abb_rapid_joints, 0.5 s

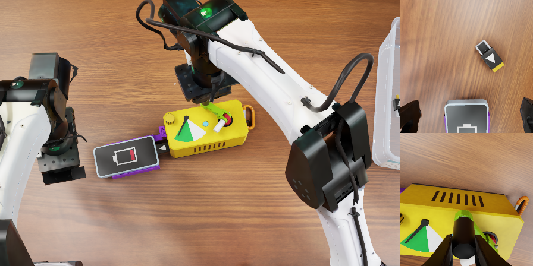R joints 36 129 120 -81 0 16, 352 7 119, -1 1 -100, 32 -95 -1, 17. L joints 0 87 59 -65 -7 -102, 241 270 100, -4 11 -99, 98 22 -2, 80. Camera 19 35 906, 31 -2 -95, -1 -100 1
T_ROB_R: MoveAbsJ [35.9,129.4,120.1,-81.0,-0.3,15.8], vmax, fine, tool0;
T_ROB_R: g_MoveTo 17.0;
T_ROB_L: MoveAbsJ [-0.4,86.5,59.1,-64.6,-7.0,-102.3], vmax, fine, tool0;
T_ROB_L: g_MoveTo 80.0;

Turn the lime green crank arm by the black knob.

T_ROB_R: MoveAbsJ [28.6,122.5,109.9,-77.4,0.4,7.6], vmax, fine, tool0;
T_ROB_R: g_MoveTo 0.0;
T_ROB_L: g_MoveTo 80.4;
